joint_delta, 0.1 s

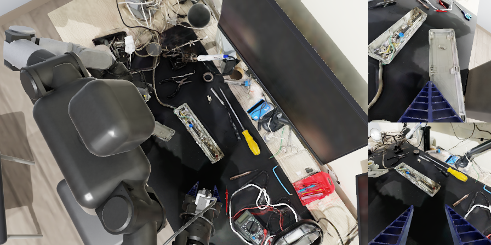R joints 57 -77 -4 -136 13 -12 -39, 215 -232 157, 61 61 -50, 71 -71 0, 58. L joints 20 55 -17 -125 -89 -45 -40, 173 106 82, 16 -81 -56, -84 -41 36, 2. Camera 92 -287 1471, 13 21 -97, 85 -52 0

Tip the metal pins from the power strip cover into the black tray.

R500500500500500500500501 L427468423473324490415498
